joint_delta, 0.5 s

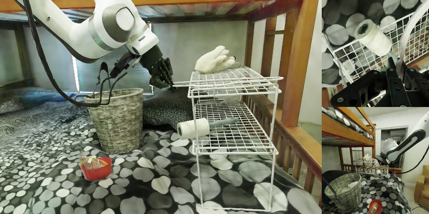R joints 31 7 -24 -121 -25 160 92, 685 86 343, 56 -10 -82, 75 48 45, 11. Camera 227 -480 506, 56 77 -30, 81 -59 -2

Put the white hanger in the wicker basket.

R507462508512499448496489
